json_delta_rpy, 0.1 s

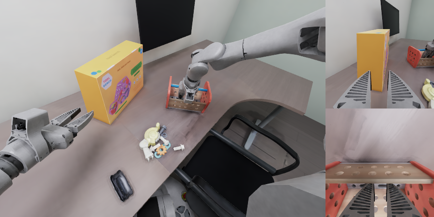R 601 -279 69, 36 -12 -92, 30 95 -1, 33. L 417 211 216, 87 -34 -35, -37 -93 0, 46. Base. Head -12 48. Camera 48 11 625, 65 -19 -74, -19 -98 9

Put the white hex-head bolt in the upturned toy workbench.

{"right": {"position": {"x": -5.0, "y": 3.3, "z": 15.6}, "rotation": {"roll": 0.3, "pitch": -0.3, "yaw": 0.6}, "grip": 0.28}, "left": {"grip": 0.40}}
